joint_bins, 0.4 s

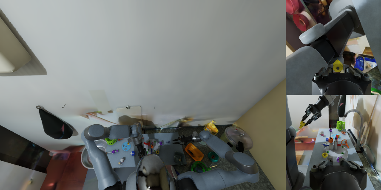R joints -98 -16 32 93 70 29 -64, 361 -277 222, 5 86 -50, 100 -6 0, 20. L joints 119 66 -72 -108 99 -10 -66, 190 3 243, -70 -32 -64, 70 -50 -51, 30. Camera -41 38 1313, 70 -3 -72, -5 -100 -1

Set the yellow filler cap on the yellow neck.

128 128 128 128 128 128 128 49 117 150 109 126 150 139 129 39
